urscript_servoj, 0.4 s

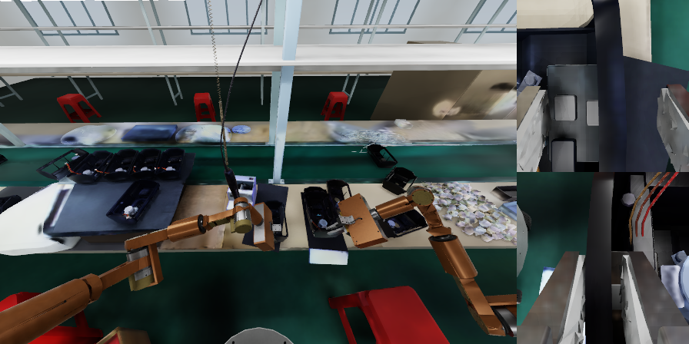R joints 126 -63 -83 -106 76 100 -55, 503 -267 165, 3 67 -74, 100 2 6, 9. L joints 26 96 -33 -82 -40 78 9, 528 -64 64, 6 -43 -90, -100 -1 -6, 33. Base. Camera 208 -1 741, 73 1 -69, 0 -100 0
servoj([2.2021, -1.0961, -1.4484, -1.8456, 1.3287, 1.7403, -0.9661]) # right
rq_move(227) # right
servoj([0.4467, 1.6792, -0.5812, -1.4353, -0.7010, 1.3572, 0.1643]) # left
rq_move(154) # left
set_base([0.000, 0.000, 0.0000])

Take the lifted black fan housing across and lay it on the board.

servoj([2.2310, -1.1453, -1.4952, -1.9099, 1.2771, 1.7465, -0.8750]) # right
rq_move(255) # right
servoj([0.4230, 1.6579, -0.6106, -1.5115, -0.7290, 1.4284, 0.1413]) # left
rq_move(152) # left
set_base([0.000, 0.000, -0.0008])
